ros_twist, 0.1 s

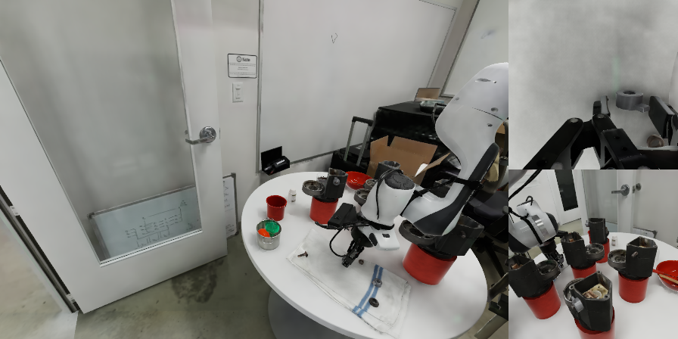R 525 164 16, 17 5 -99, 23 -97 -1, 40. Camera 333 716 607, 71 -53 -46, -59 -81 2

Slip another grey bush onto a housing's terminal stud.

twist: {linear: {x: -0.001, y: -0.004, z: -0.002}, angular: {x: 0.00, y: 0.00, z: 0.00}}
gripper: {position: 0.040}
